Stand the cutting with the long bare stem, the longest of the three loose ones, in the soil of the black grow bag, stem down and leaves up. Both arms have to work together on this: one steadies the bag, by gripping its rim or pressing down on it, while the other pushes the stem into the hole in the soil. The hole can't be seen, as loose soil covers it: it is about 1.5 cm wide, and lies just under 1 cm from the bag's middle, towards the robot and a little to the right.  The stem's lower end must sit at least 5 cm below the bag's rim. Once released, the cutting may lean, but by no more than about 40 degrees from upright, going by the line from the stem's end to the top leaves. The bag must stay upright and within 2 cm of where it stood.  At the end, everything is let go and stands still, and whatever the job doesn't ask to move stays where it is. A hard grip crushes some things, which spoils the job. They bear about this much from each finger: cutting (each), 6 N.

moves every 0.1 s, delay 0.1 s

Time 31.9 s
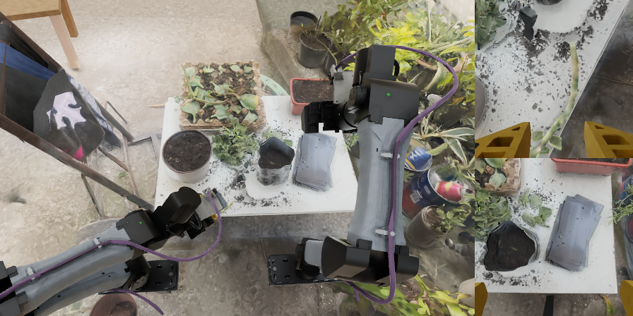C561 R555633347496587549600502505094 L482689313550574546551518416035

L509495498502504497500
L509496498501504497500
L507497498501503497500
L504498499
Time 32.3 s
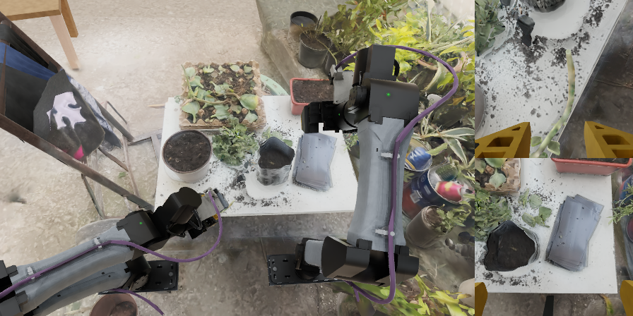C561 R555633347496587549600502505094 L484688313552572546550518415035

L502499500
hold
hold
hold
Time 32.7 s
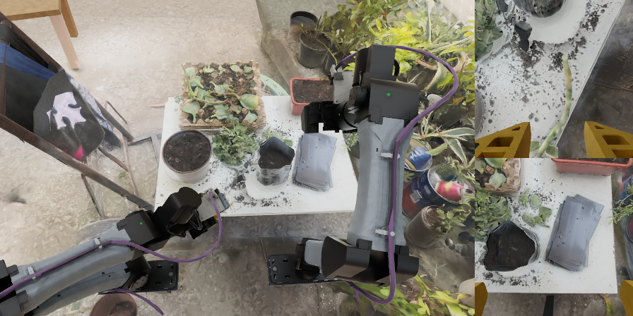C561 R555633347496587549600502505094 L485688313554571545549518414035

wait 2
L508507504500500501495
L516513507500501501495
L515512507
L514510509
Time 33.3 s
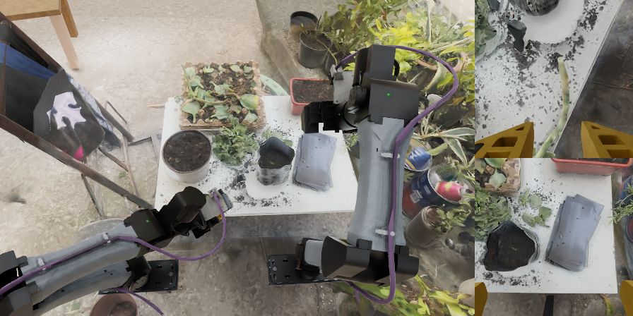C561 R555633347496587549600502505094 L487690313553573544548517414030

L514504511503499496500
L515504512504499496500
L512506510503499498500
L508502508503499498500
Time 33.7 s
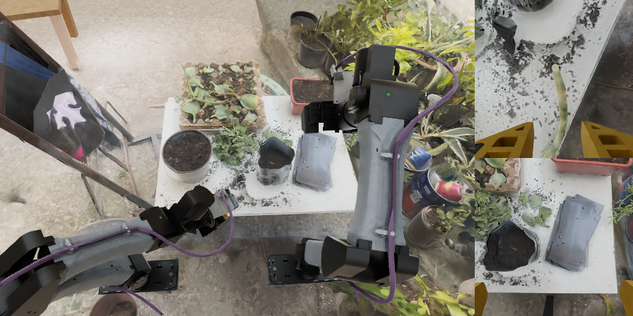C561 R555633347496587549600502505094 L490696316552574542547517413030

L507500507502499498500
L506501507
L506504507
L504503506
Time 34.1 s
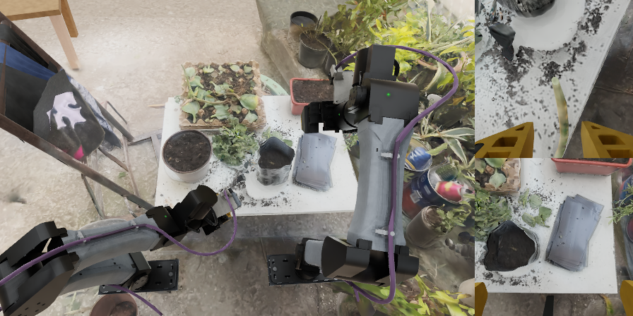C561 R555633347496587549600502505094 L493697317553573543547517413030

L505502506
L505501507
L504501506
L502500505
